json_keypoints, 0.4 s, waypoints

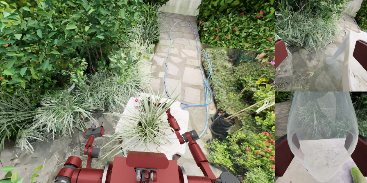R 687 81 165, 28 87 -41, 95 -31 -1, 62. L 460 424 136, 93 1 -38, 12 -95 27, 92. Camera -84 27 1285, 64 4 -77, 6 -100 0
{"right": {"points": [652.9, -22.8, 213.7, 648.0, 94.2, 165.0, 725.5, 68.5, 164.1]}, "left": {"points": [348.7, 422.8, 180.8, 466.7, 370.7, 150.9, 453.2, 477.2, 120.4]}}

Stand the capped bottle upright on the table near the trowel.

{"right": {"points": [639.8, 18.8, 177.2, 653.8, 129.5, 128.5, 693.2, 116.3, 127.6]}, "left": {"points": [349.7, 421.8, 183.0, 467.6, 369.7, 153.2, 454.2, 476.2, 122.6]}}
